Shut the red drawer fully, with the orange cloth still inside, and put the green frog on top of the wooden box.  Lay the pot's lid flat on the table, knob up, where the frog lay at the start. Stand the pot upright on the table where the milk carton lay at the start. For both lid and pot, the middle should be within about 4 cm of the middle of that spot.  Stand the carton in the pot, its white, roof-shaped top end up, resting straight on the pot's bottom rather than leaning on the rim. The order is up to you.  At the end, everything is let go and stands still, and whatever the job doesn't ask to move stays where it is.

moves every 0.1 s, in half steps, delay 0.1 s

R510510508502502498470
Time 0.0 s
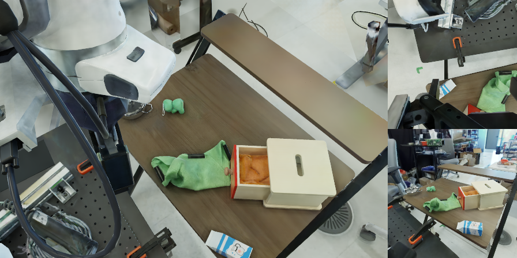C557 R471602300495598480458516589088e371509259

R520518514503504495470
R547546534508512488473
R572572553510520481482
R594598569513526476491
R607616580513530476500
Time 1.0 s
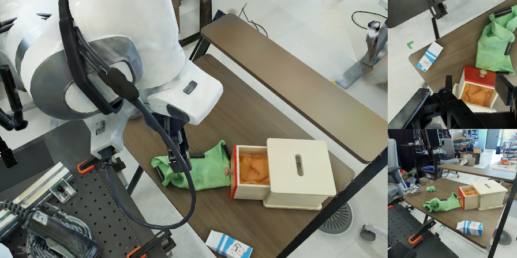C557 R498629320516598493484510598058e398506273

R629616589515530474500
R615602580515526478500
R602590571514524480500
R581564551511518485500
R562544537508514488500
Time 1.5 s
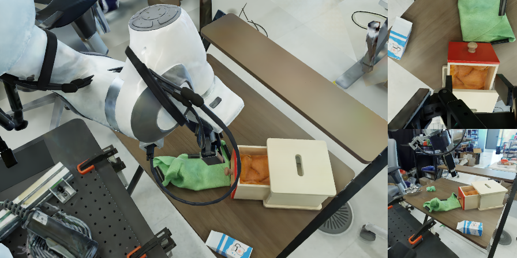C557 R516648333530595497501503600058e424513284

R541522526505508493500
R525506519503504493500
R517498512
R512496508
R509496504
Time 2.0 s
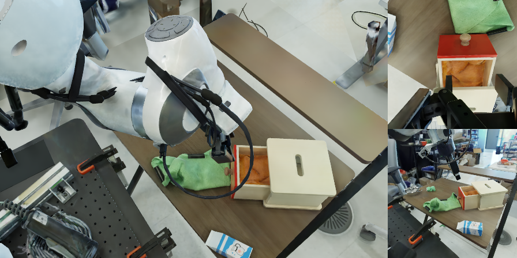C557 R522653336532595498506500600058e431517288

R507498503
R505498503
R503500503
hold
hold
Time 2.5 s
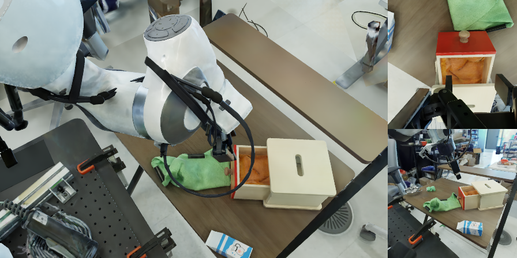C557 R523652337534594498506500600058e431517288

hold
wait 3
R498514500
R496528499499500496500
R490570500498500490500
R484608502499500486500
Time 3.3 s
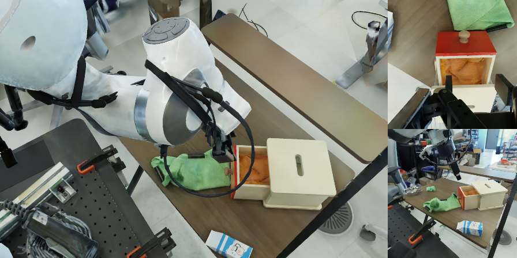C557 R523654337536593498506500600058e432518290

R483628506501502485500
R487610505500502490500
R496598509500502490500
R505578511500500490500
R527570510501500487500
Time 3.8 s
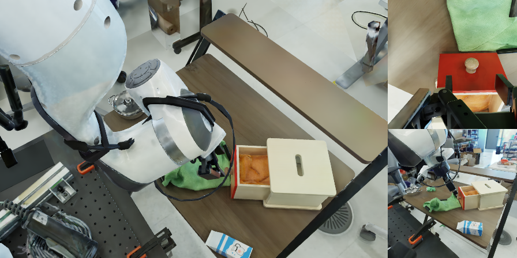C557 R518673336543590497505501600058e438527303

R547570508501500487500
R571552506502502489500
R589534504503502493500
R599518504
R603510501503500497500
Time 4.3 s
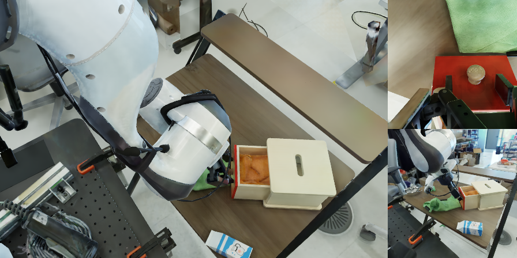C557 R525683336549587496505502600058e443537312

R600506500
R595506501
R578508501502498500500
R564508502
R546508504
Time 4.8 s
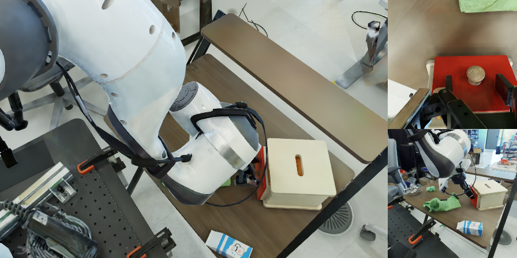C557 R543683335551586496506501600058e450544311

R536506504
R522506505
R513506505
R507504505
R507502505
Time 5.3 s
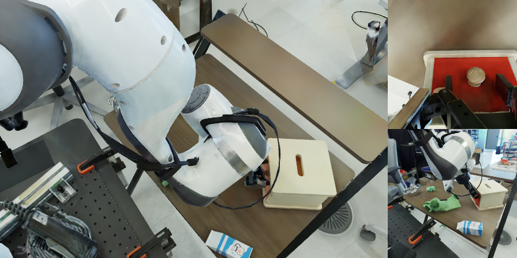C557 R548684335552585496506501600058e452547310

R507502503
R507502503
R504502501
R504500501
hold
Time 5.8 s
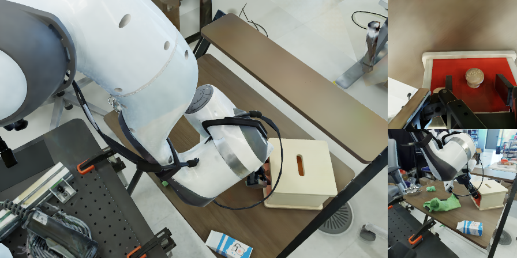C557 R548684336551586497506500600058e453547309

hold
hold
hold
hold
R490492500498500500510
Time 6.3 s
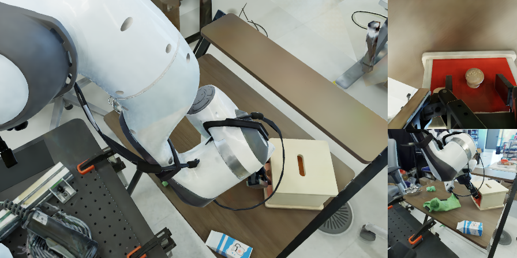C557 R549684336551586497505500600058e453547309

R480484501498500500510
R461472482501506506508
R442462464502510510500
R422462417506520525500
R406464376507528537500
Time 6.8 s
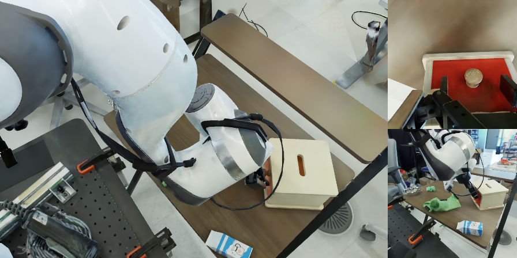C557 R547683335549587498508498600068e453545305

R399470338507534550500
R391474320508536554500
R390474326510534553500
R390478343508530552500
R398484376506526546500
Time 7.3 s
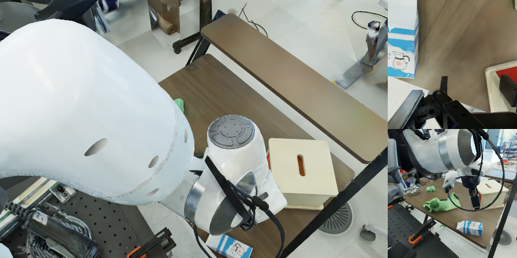C557 R538681311525597497529495596068e455535280

R408486404505520540500
R424490437503514530500
R435490459501510522500
R448490479497506515500
R455490492496504511500
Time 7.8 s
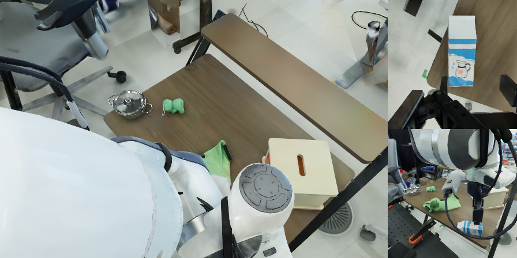C557 R528680291504600502543497590068e452531263

R460488497494502510500
R464488496494500508500
R466488494494500508500
R467488491495502505500
R472488494495502505500
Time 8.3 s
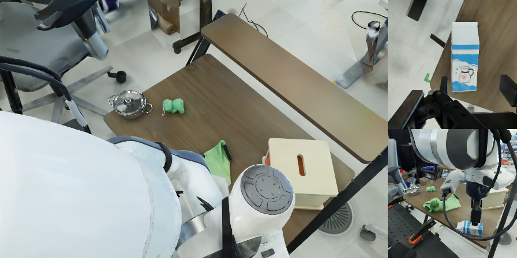C557 R526680291501600502543498590068e451531263

R481490496
R489492498
R496496501
hold
R503504503
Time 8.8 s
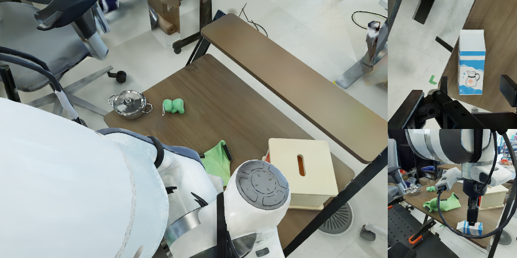C557 R522678290499600500543501590068e449528263

R505506503
R504504501
R504504499
R506504499
R506504499
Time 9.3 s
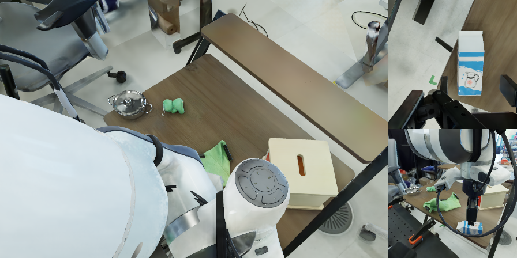C557 R522678290499600500544501590068e449528264

R506504499
R506504499
R504504499
R504504501
R504504501
R505504503
R504504501
R504504501
R502514502
R502524502
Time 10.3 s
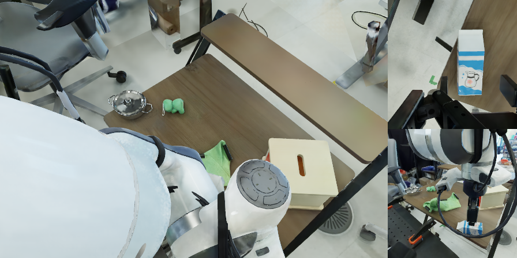C557 R523679290499600500544501590068e449529264

R500548502
R503570503
R505576505
R508574506
R510558506
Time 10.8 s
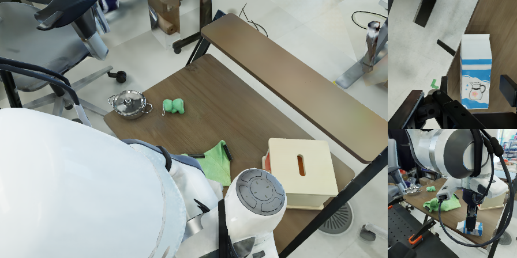C557 R522688290497600499545502589068e454534265

R511540504501500494500
R513522503501500494500
R511508502501500494500
R509500502501498494500
R509498502501498494500
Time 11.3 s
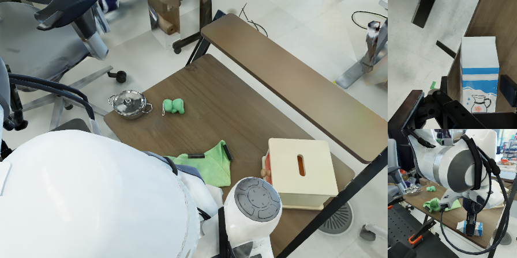C557 R522694290497600499545502589068e459539266

R507498503
R504498501
hold
hold
R496500501
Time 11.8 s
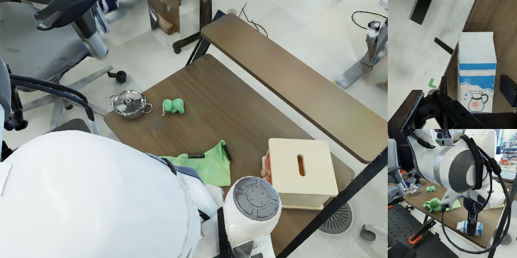C557 R524694290499600499545501589068e459539266

R494500501
R494500499
R494498499
R496498499
hold
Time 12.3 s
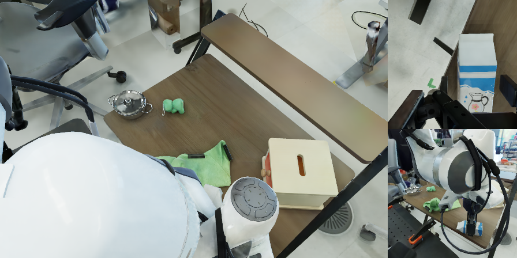C557 R523695291500600500545500589068e459539266

hold
R500496498
R500496498500500500460
R500496498500500500460
R500496498500500500460
R500498498500500500460
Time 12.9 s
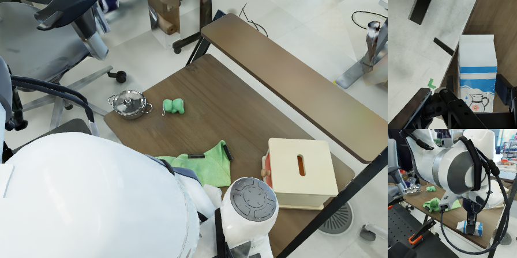C557 R523695291500600500545500589051e459539266

R500498498500500500460
R500498498500500500461
R500484500500500500463
R500470502500500500463
R498448535500506500463
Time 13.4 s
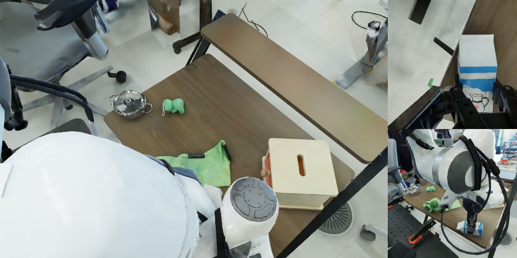C557 R523694290500600500545500589037e458538266

R493432569500512502490
R486422618501520504490
R480420654499526506490
R479428677497530507490
R481436687497532507490
